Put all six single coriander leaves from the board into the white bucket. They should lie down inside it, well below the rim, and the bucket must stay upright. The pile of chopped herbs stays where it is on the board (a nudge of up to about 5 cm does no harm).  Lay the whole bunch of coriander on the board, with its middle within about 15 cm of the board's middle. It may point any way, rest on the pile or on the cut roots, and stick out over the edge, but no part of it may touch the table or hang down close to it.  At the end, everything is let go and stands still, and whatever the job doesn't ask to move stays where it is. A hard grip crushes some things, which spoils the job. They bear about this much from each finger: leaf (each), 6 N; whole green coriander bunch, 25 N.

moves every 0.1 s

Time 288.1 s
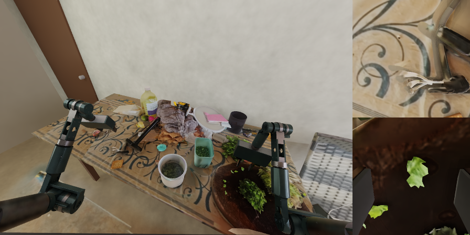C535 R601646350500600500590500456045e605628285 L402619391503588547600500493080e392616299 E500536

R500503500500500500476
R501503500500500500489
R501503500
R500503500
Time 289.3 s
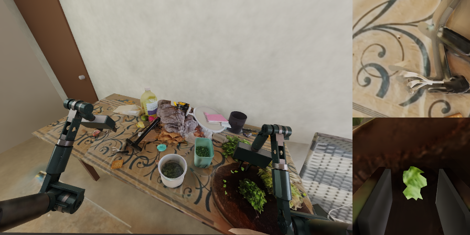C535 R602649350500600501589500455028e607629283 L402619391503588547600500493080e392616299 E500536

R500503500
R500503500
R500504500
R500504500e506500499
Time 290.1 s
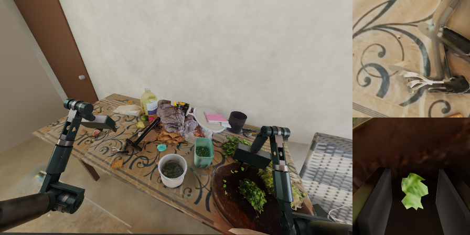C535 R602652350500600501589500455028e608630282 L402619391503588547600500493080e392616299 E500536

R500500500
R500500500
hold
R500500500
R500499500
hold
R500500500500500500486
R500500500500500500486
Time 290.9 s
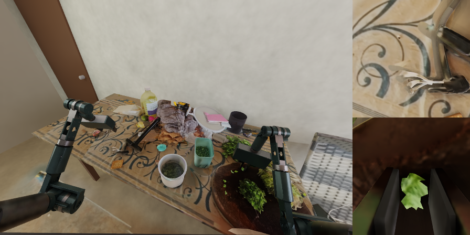C535 R602652350500600501589500455017e609629282 L402619391503588547600500493080e392616299 E500536

R499500500500500500495
hold
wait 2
R500493500
R500485500
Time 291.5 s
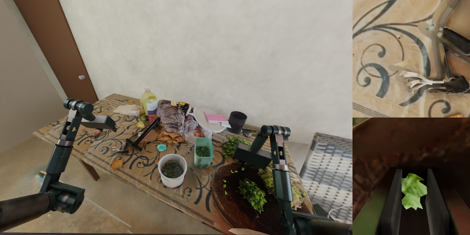C535 R602650350500600500589500455014e609629283 L402619391503588547600500493080e392616299 E500536

R500485501
R500486501
R500492500
hold
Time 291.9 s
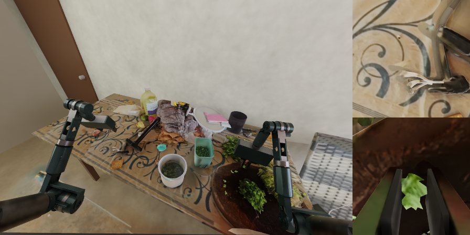C535 R602645350500600501589500455014e608627286 L402619391503588547600500493080e392616299 E500536

hold
hold
R489493499
R477485498
R467478498
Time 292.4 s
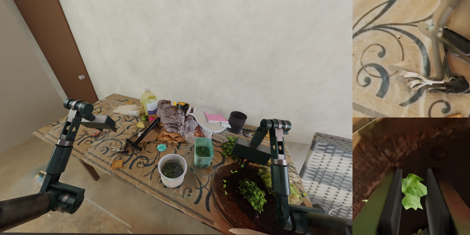C535 R596641349501600500589500455014e605626288 L402619391503588547600500493080e392616299 E500536

R460474498
R457473498
R458473498
R458473498
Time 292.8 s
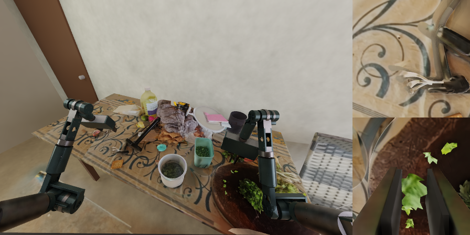C535 R578629348501600501589500455014e594621294 L402619391503588547600500493080e392616299 E500536

R458473498
R458473497e477482515
R476485499e490489509
R494496501
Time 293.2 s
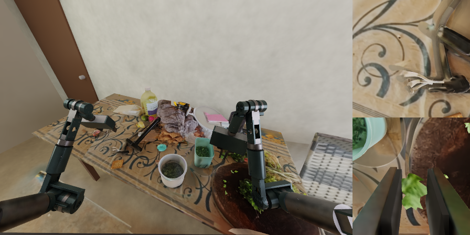C535 R564621347500600501589501455014e586615299 L402619391503588547600500493080e392616299 E500536

hold
hold
hold
R494500501500499500500e499499501
R477498504501498501500e495494504
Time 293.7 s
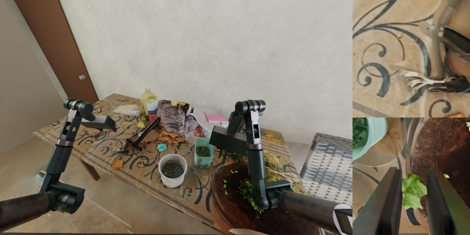C535 R562621348500600501590500456014e586614300 L402619391503588547600500493080e392616299 E500536

R456497506501497501500e490488508
R441496505501497501500e486483511
R433497500e484480512
R431499493e483478512
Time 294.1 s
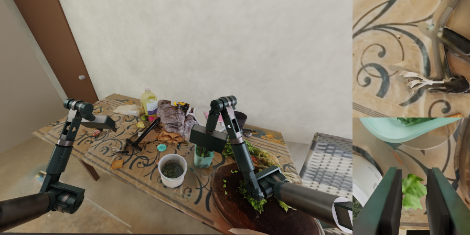C535 R536620349498600502591503458014e580607304 L402619391503588547600500493080e392616299 E500536

R437502488499500499500e484478511
R448504486499501498500e486480510
R462505487499502498500e490484507
R479503492e494490504
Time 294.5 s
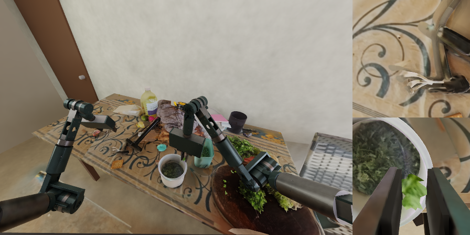C535 R516622343499600500590501456014e575600308 L402619391503588547600500493080e392616299 E500536

R493501497e498497501
hold
hold
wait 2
R494514502e496506494
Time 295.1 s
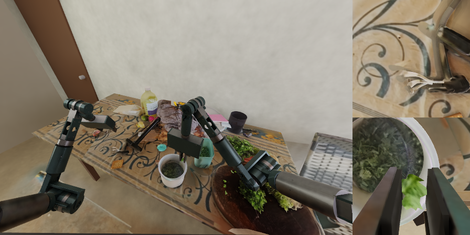C535 R514623343500600501590501456014e574600307 L402619391503588547600500493080e392616299 E500536

R482545505e487519480
R476567502e482527470
R482556497e485522474
R492524495e493509488
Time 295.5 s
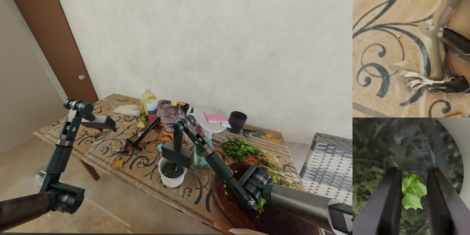C535 R507645344501600500590500456014e569608298 L402619391503588547600500493080e392616299 E500536

R498505497
hold
hold
hold
R500499500500500500513
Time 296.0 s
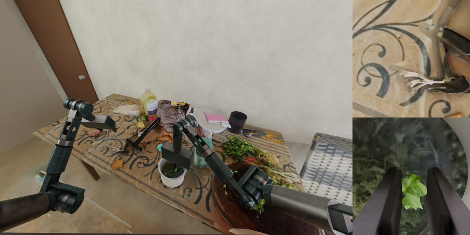C535 R507646344500600500590500456019e569608298 L402619391503588547600500493080e392616299 E500536

R500498500500500500513
R501486499
R502474499e506485516
R507464497500499500500e510483520
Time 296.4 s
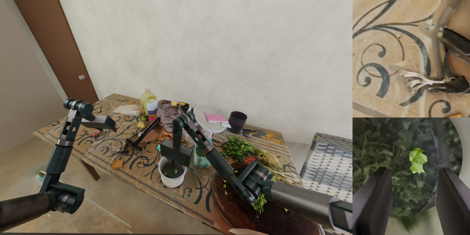C535 R507637343499600500590500457027e570605301 L402619391503588547600500493080e392616299 E500536

R516457496
R522464493
R529474491
R518488495e516498508
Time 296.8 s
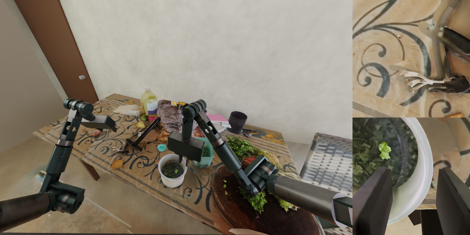C535 R516623339500600500590500457027e574603305 L402619391503588547600500493080e392616299 E500536

R504498500e509496506
hold
hold
hold
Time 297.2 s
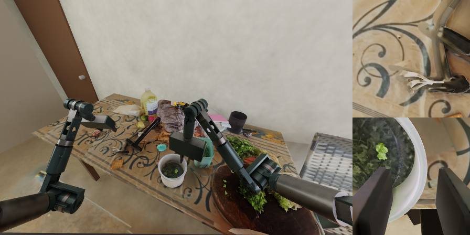C535 R517623339500600500590500457027e576602306 L402619391503588547600500493080e392616299 E500536

hold
hold
R507504500e506504499
R525515500499501502500e524517495
R547529498499502503500e545531488
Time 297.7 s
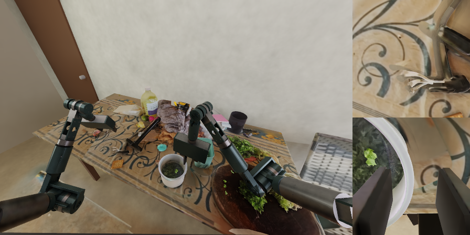C535 R524628339498600500590502456027e584607304 L402619391503588547600500493080e392616299 E500536

R566538493499502502500e561538478
R577541484e570538469
R579538475500500499500e572533462
R572531470501499497500e566524460
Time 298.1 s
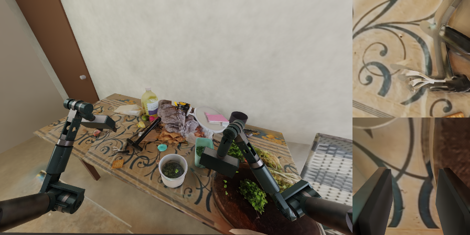C535 R556643331497600500590502456027e610621292 L402619391503588547600500493080e392616299 E500536

R559523472501499496500e554514465
R535513481500499497500e533506478
R514505492e513502491
R504502499
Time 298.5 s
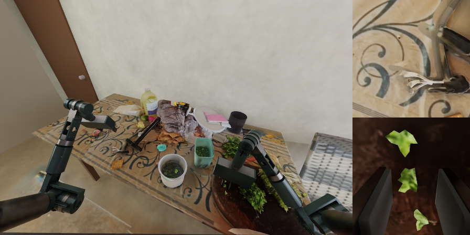C535 R569648325501600500590499457027e624624284 L402619391503588547600500493080e392616299 E500536

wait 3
R499501500
R498502500501499500500
R498501500
R498502500
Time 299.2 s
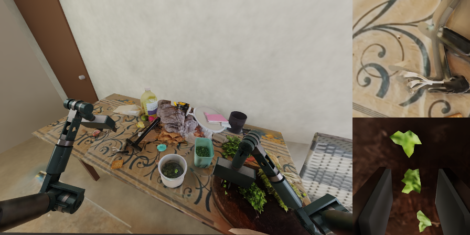C535 R568648325501600501591500457027e624624284 L402619391503588547600500493080e392616299 E500536

R498503500500499500500e507495504
R498502500e509494505
R500502500
R500503500
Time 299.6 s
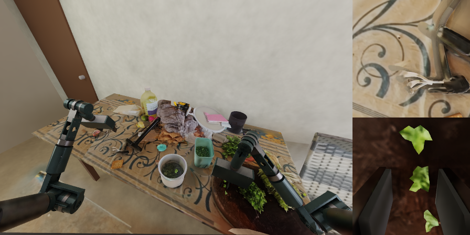C535 R567649325500600501591501459027e626623285 L402619391503588547600500493080e392616299 E500536

R500504500
R500503500
R501503500e508495503
R500503500e510494503
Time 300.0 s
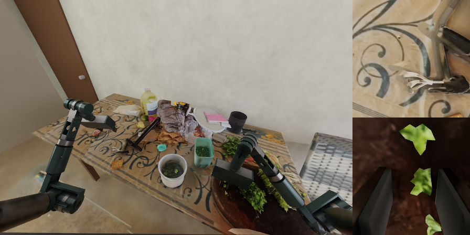C535 R567650325500600501591501459027e627622285 L402619391503588547600500493080e392616299 E500536

R501503500
R501503500
R500500500
R500500500
R500500500
R500499500
hold
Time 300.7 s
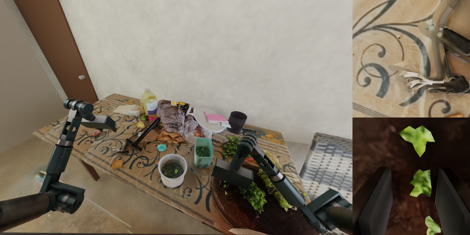C535 R567650325500600501591501459027e628622285 L402619391503588547600500493080e392616299 E500536

R500500500500500500483
R500500500500500500483
R500500500500500500494
hold
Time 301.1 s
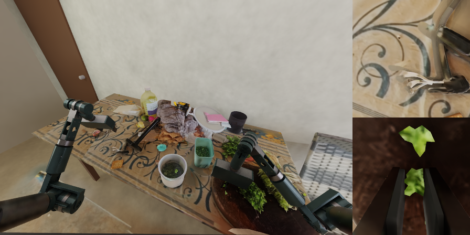C535 R567650325500600501591501459011e628621286 L402619391503588547600500493080e392616299 E500536

hold
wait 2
R493488502
R486476504
R472472508500503501500
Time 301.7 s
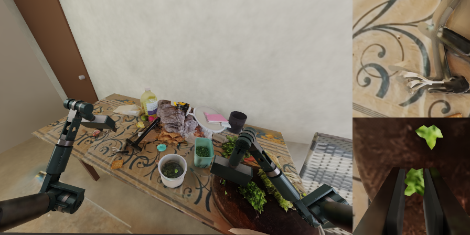C535 R563644326501600501591500458011e622619291 L402619391503588547600500493080e392616299 E500536

R463471511500505500500
R459471511501505500500e459483529
R457471512501506501500e459481526
R459472512500505501500
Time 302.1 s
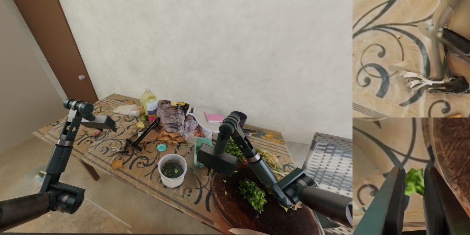C535 R546632331500600501586501449011e605613302 L402619391503588547600500493080e392616299 E500536

R458472512500505501500
R457471512500505500500
R458472511500505500500
R461474510501505500500
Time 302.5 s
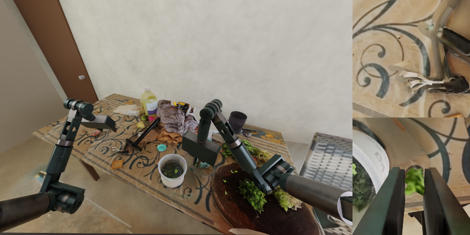C535 R528620337500600501582501442011e587604308 L402619391503588547600500493080e392616299 E500536

R465476509500505500500
R480487504
R495496500
Re504498502
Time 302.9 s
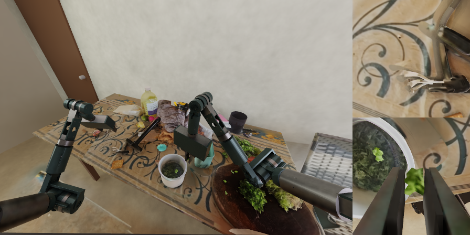C535 R521615338500600501580500440011e579598310 L402619391503588547600500493080e392616299 E500536

hold
hold
hold
hold
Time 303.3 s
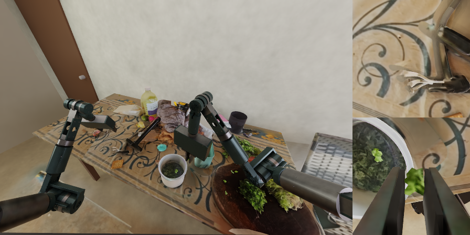C535 R521615338500600501580500440011e580598311 L402619391503588547600500493080e392616299 E500536

hold
R494509502500501501500e498504497
R479530506500505501500e488513487
R466552506499508501500e478521477
R461562502498508500500e474523471
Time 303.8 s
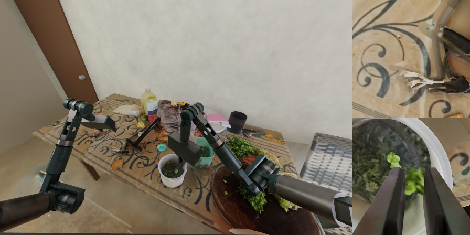C535 R512631342499600501574501433011e574604305 L402619391503588547600500493080e392616299 E500536

R467559497499506499500e475519472
R479539494499503499500e484512481
R492515496e494505493
R499503499
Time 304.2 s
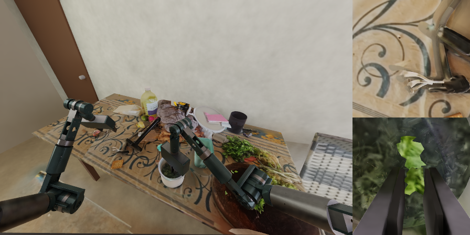C535 R504645340501600500571499430011e568608297 L402619391503588547600500493080e392616299 E500536

hold
hold
hold
R500499500500500500522
R500498500500500500522
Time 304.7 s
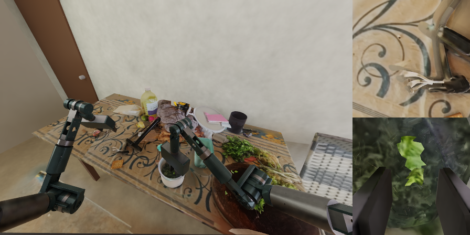C535 R504645340501600500571500430030e568608298 L402619391503588547600500493080e392616299 E500536

R502485501500503500505
R504473502501505500500e506486516
R512463503501507500500e511484520
R522457504501509500500
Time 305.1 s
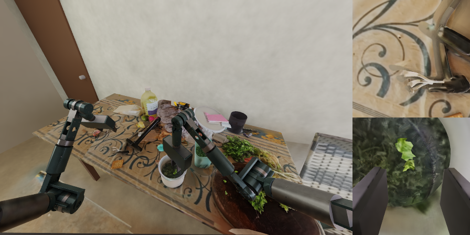C535 R508632340500600500564500424033e570603303 L402619391503588547600500493080e392616299 E500536

R528464502501509501500
R534473500500509500500
R520487501500505500500e516497509
R504497501e509497506
